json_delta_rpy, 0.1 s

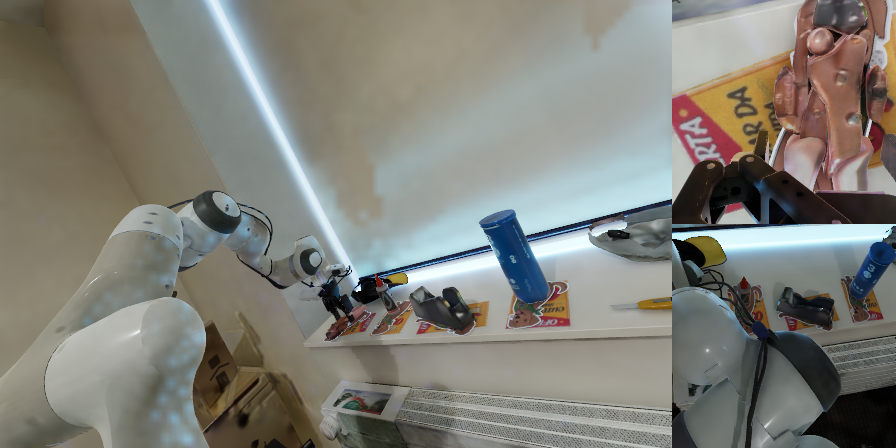R 591 397 21, 0 0 -100, 7 100 0, 82. Camera 44 -459 400, 64 77 -4, 67 -59 -45

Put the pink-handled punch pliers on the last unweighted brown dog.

{"arm": {"position": {"x": -0.1, "y": 0.3, "z": 8.2}}}
